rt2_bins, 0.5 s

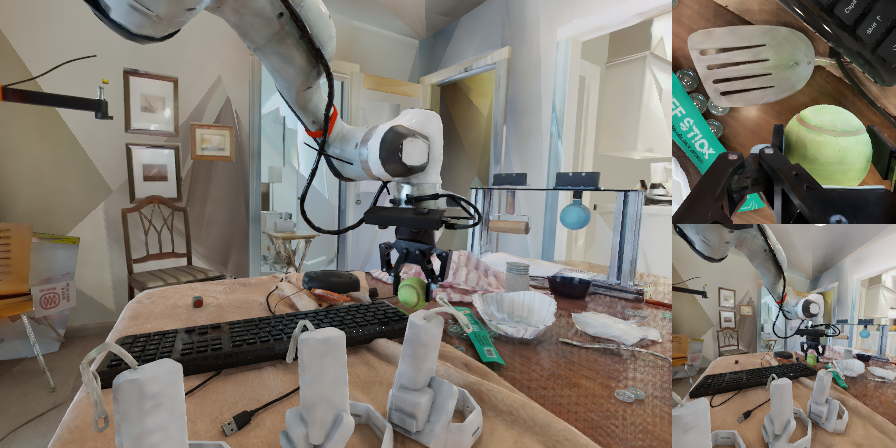R 753 28 49, 4 2 -100, -26 97 1, 63. Camera 186 -389 246, 65 75 -9, 76 -65 2

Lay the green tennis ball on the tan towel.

0 128 128 134 128 128 128 189
